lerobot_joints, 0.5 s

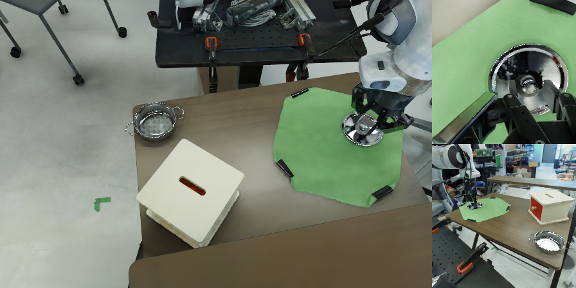R joints 27 40 -3 -113 3 153 72, 550 249 25, 0 1 -100, 76 65 0, 37. Camera 924 -115 642, -46 1 -89, 0 100 1
{"j1.pos": 26.9, "j2.pos": 40.0, "j3.pos": -2.9, "j4.pos": -112.9, "j5.pos": 2.7, "j6.pos": 153.0, "j7.pos": 71.9, "grip.pos": 42}

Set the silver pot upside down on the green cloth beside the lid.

{"j1.pos": 27.2, "j2.pos": 36.0, "j3.pos": -3.8, "j4.pos": -115.3, "j5.pos": 2.2, "j6.pos": 151.5, "j7.pos": 72.2, "grip.pos": 65}
